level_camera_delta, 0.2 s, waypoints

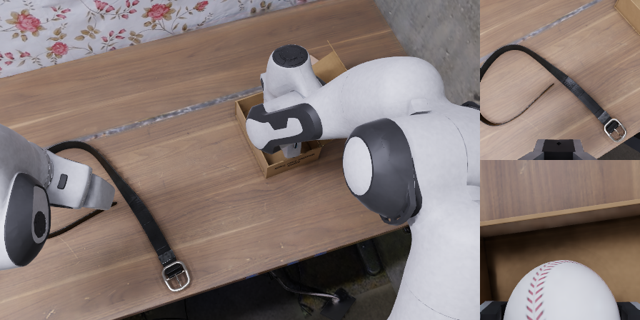R 98 979 574, 0 100 -1, -24 1 97, 73. L -298 721 300, 5 98 20, 98 0 -20, 0. Camera 1042, 0 89 45, 100 0 0

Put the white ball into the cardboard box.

R499506501500500500489
